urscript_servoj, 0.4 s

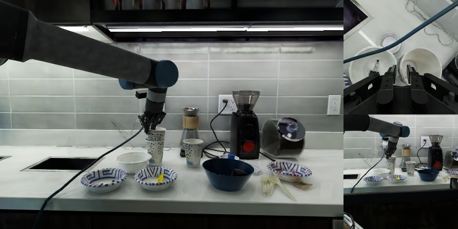R joints -171 -58 67 -106 -64 -91, 690 352 167, 3 45 -89, 98 17 12, 22. Camera 340 -415 319, 51 85 -10, 86 -51 0
servoj([-2.9872, -1.0104, 1.1708, -1.8432, -1.1160, -1.5934])
rq_move(189)

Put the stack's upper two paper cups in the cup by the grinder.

servoj([-2.9759, -0.9975, 1.1908, -1.8818, -1.1188, -1.5825])
rq_move(192)
